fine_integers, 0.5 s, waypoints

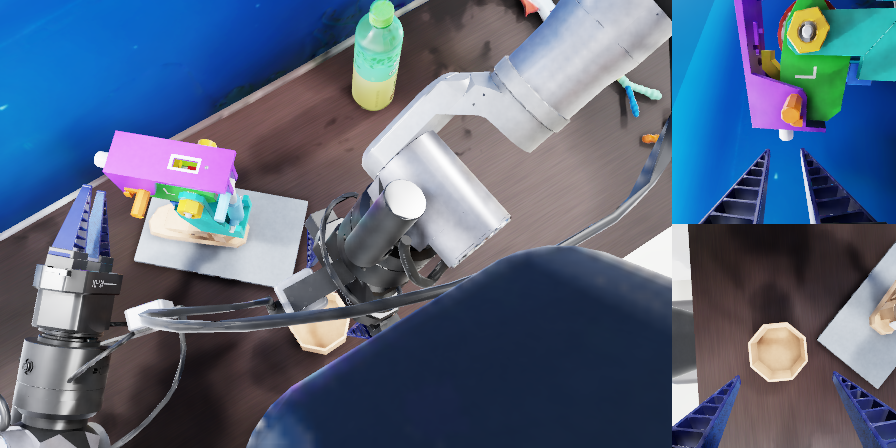R 260 -63 108, 2 40 -92, 100 -2 1, 94. L 474 108 212, 73 -66 18, 10 -15 -98, 33. Camera 136 6 878, 25 -15 -96, -52 -85 0
26029,-6302,10807,-20131,-19853,-4330,9369,47377,10822,21214,-7240,15449,-18770,3289

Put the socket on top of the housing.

25134,-5825,8705,-19936,-20564,-3469,9473,47393,10791,21229,-7247,15441,-18780,3442
